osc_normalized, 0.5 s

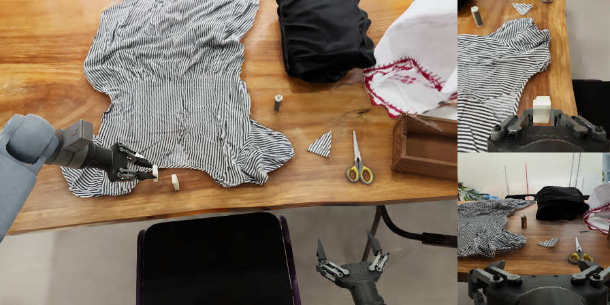R 420 -211 107, 95 15 -29, 15 -99 0, 103. L 578 222 84, 12 -66 -74, -99 -13 -4, 25. Camera 143 -7 966, 48 4 -87, 2 -100 -4

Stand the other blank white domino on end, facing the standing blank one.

[0.000, 0.000, 0.000, 0.000, 0.000, 0.000, -1.00, -0.026, -0.059, -0.149, -0.228, 0.026, 0.045, 0.73]
